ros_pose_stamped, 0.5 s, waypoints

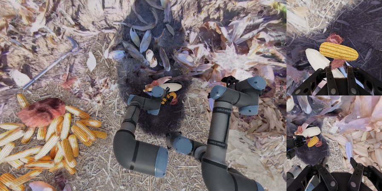R 311 -458 253, -8 16 -98, -17 -98 -14, 87. L 395 -160 41, 7 -36 -93, -62 71 -32, 44. Camera 214 93 1144, 17 -6 -98, -8 -100 4
right_pose: {position: {x: 0.3114, y: -0.4584, z: 0.2533}, orientation: {x: -0.993, y: 0.083, z: 0.047, w: 0.074}}
right_gripper: {position: 0.0869}
left_pose: {position: {x: 0.3948, y: -0.1597, z: 0.0409}, orientation: {x: 0.331, y: -0.925, z: 0.184, w: 0.030}}
left_gripper: {position: 0.0440}

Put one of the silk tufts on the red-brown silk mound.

right_pose: {position: {x: 0.3115, y: -0.4584, z: 0.2533}, orientation: {x: -0.993, y: 0.083, z: 0.047, w: 0.074}}
right_gripper: {position: 0.0872}
left_pose: {position: {x: 0.3971, y: -0.1497, z: 0.0687}, orientation: {x: 0.331, y: -0.925, z: 0.183, w: 0.029}}
left_gripper: {position: 0.0047}
